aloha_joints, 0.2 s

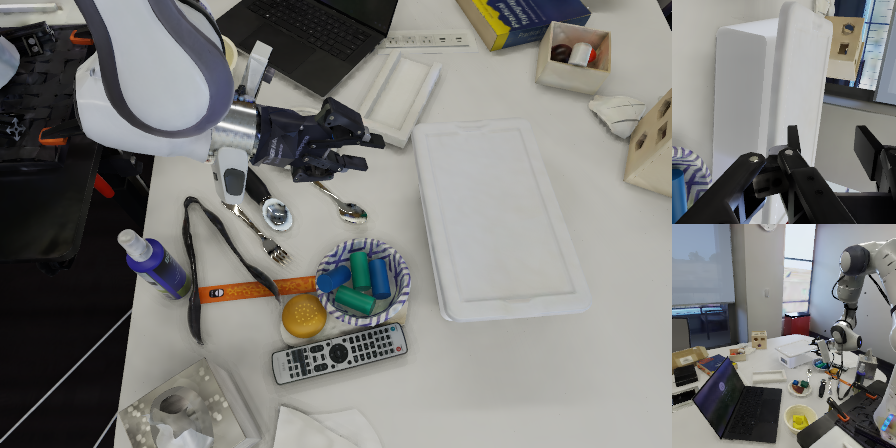R joints -9 37 -17 -128 144 124 -76, 603 -199 201, 90 9 -42, 41 11 90, 44. Camera 537 -553 689, 3 45 -89, 100 -6 0
[-0.158, 0.638, -0.292, -2.239, 2.513, 2.163, -1.324, 0.50]

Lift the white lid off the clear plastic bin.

[-0.206, 0.871, -0.235, -2.053, 2.681, 2.059, -1.316, 0.51]
